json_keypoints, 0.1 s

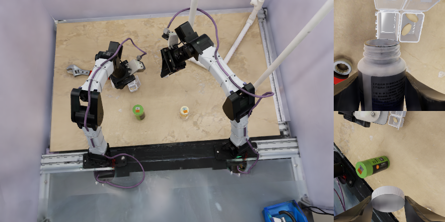R 330 1 212, 0 69 -72, 45 -64 -62, 38. L 362 219 61, 6 -21 -98, -93 -36 2, 50. Camera -123 19 1215, 27 -1 -96, -6 -100 -1
{"right": {"points": [329.7, -82.6, 298.1, 317.1, 19.4, 229.6, 343.3, -18.1, 193.7]}, "left": {"points": [355.1, 243.6, 178.4, 329.2, 206.2, 61.9, 394.9, 231.2, 60.5]}}

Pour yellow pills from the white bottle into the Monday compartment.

{"right": {"points": [329.8, -82.5, 298.2, 325.8, 7.1, 218.0, 334.8, -5.7, 205.6]}, "left": {"points": [350.2, 243.6, 175.0, 343.4, 212.5, 58.5, 370.2, 222.3, 57.8]}}
